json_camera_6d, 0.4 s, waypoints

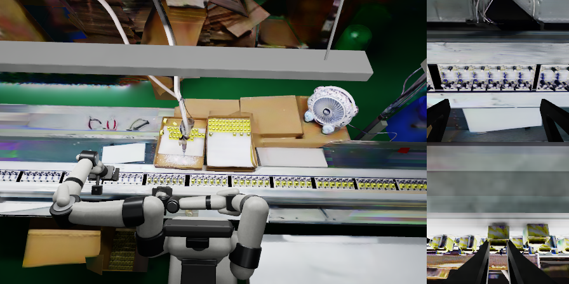R -259 256 1334, 0 -12 99, -100 -3 0, 17. L -521 182 1223, -3 48 88, -100 -3 -2, 89. Camera 1288, 2 -48 -88
{"right": {"position": [-0.259, 0.256, 1.334], "rotation": [-0.026, 0.992, 0.120, -1.000, -0.026, 0.000], "gripper": 0.017}, "left": {"position": [-0.521, 0.182, 1.223], "rotation": [-0.017, 0.878, -0.479, -0.999, -0.030, -0.019], "gripper": 0.089}}

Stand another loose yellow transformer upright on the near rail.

{"right": {"position": [-0.265, 0.257, 1.335], "rotation": [-0.024, 0.991, 0.128, -1.000, -0.022, -0.018], "gripper": 0.010}, "left": {"position": [-0.521, 0.182, 1.222], "rotation": [-0.017, 0.877, -0.480, -0.999, -0.029, -0.018], "gripper": 0.089}}
